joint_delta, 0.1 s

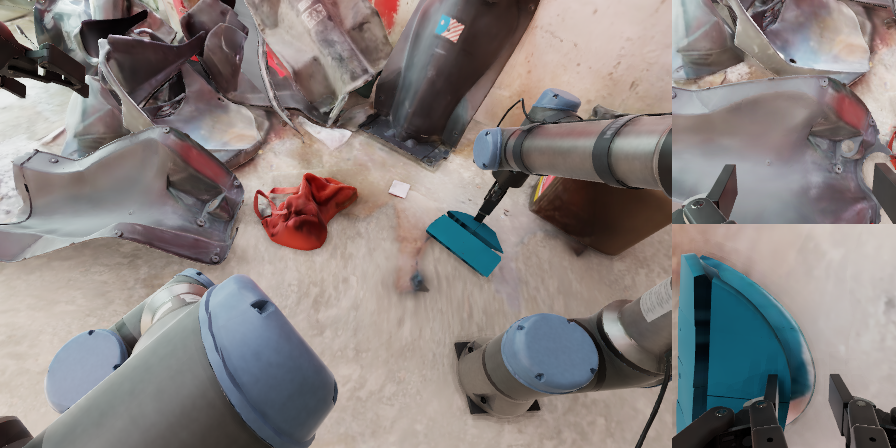R joints -88 -96 -127 -59 102 -51, 377 -415 51, -20 20 -96, 75 -59 -29, 37. L joints -45 -53 -111 -85 71 40, 372 409 420, 47 1 -88, 1 -100 -1, 88. Camera -111 5 756, 55 -5 -83, -5 -100 3

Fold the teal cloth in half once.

R495530530442496498526
